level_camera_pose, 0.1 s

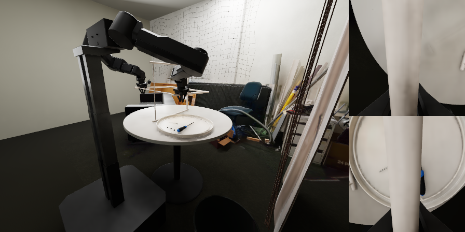R 54 201 983, 6 99 9, 75 2 -66, 20. L -303 186 1291, 3 100 7, 75 2 -66, 24. Camera 409, 0 31 95, 100 0 0
R513550496506599509575502434020 L424546573503600507575502434024

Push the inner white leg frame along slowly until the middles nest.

R511559491502600504574501432019 L420550571496600506575507434024
